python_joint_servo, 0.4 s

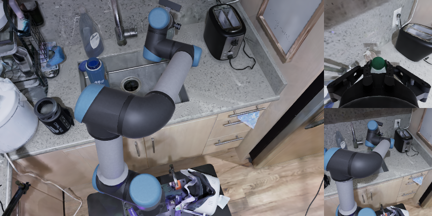R joints -216 -76 95 -155 -85 7, 673 -295 411, 62 -34 -70, -60 -78 -15, 40. Camera -204 -2 1251, 47 -14 -87, -28 -96 0
arm.servo_j([-3.768, -1.326, 1.666, -2.699, -1.483, 0.131])
arm.gripper.move(0.040)

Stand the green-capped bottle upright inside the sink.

arm.servo_j([-3.775, -1.307, 2.024, -3.048, -1.354, -0.205])
arm.gripper.move(0.000)
